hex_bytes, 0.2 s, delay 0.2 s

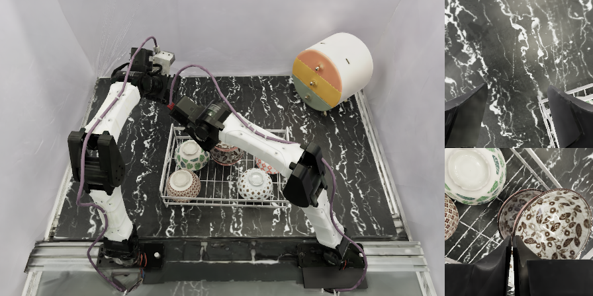R -47 778 499, -10 85 51, 73 -29 62, 3. L -208 777 684, 25 74 62, 93 0 -37, 72. Camera 960, -1 85 52, 100 2 0

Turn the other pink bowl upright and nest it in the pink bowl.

8018037FD800800800FFF8008008008008008002CB
